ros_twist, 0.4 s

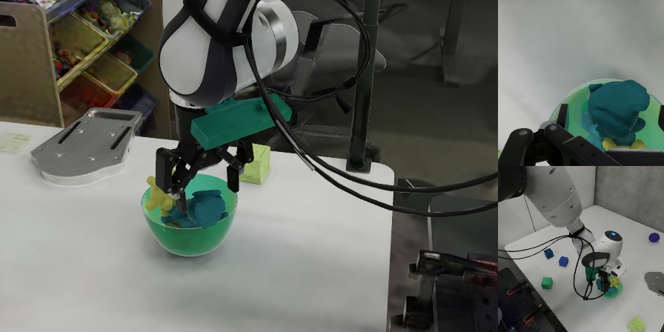R 521 -222 109, -2 1 -100, 68 73 0, 88. Camera 310 526 646, 17 -84 -52, -98 -20 0

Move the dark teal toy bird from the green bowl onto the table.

twist: {linear: {x: 0.000, y: 0.001, z: -0.013}, angular: {x: 0.00, y: 0.00, z: 0.00}}
gripper: {position: 0.088}
